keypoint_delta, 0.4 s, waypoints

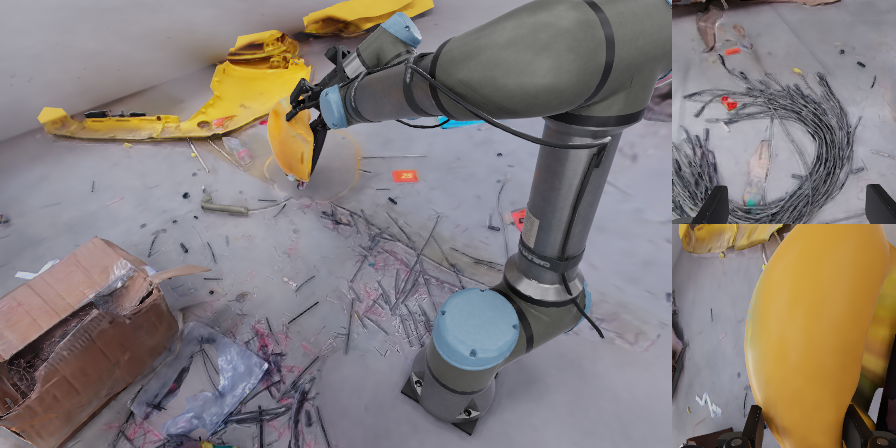R -93 568 847, -71 70 6, 70 70 13, 54. L -565 360 -133, -43 86 28, 57 2 82, 87. Camera 795, -1 73 68, 100 1 0

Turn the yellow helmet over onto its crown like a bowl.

R443484492583581522542509506
